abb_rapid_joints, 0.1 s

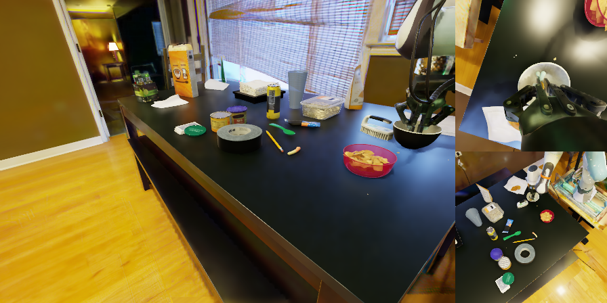R joints -30 22 -9 -148 18 169 7, 307 -289 45, -1 0 -100, 89 45 -1, 15. Camera 170 513 330, 71 -53 -45, -62 -78 -7
MoveAbsJ [-30.2,21.8,-9.1,-148.2,18.0,169.4,7.0], vmax, fine, tool0;
g_MoveTo 15.3;

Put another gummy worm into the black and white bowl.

MoveAbsJ [-30.8,21.5,-8.6,-148.6,19.0,170.1,6.7], vmax, fine, tool0;
g_MoveTo 0.0;
